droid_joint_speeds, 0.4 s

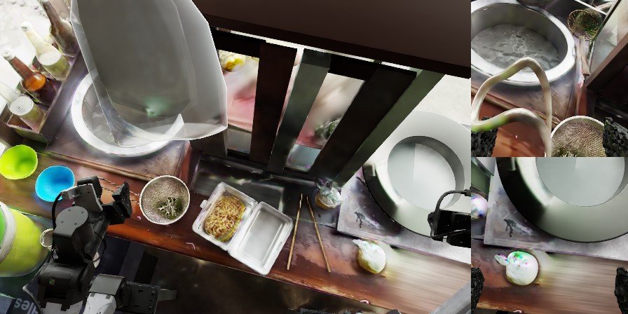R joints -41 90 110 -89 -17 -38, 269 -475 308, 45 0 -89, 0 -100 0, 94. L joints 1 34 44 -38 -2 -18, 247 320 259, 88 5 -46, 19 -95 26, 75. Camera 53 -15 1065, 37 5 -93, 14 -99 0

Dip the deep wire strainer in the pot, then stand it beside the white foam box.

[0.00, 0.00, 0.00, 0.00, 0.00, 0.00, 0.00, 0.00, -0.16, 0.14, -0.18, 0.03, 0.01, 0.10]
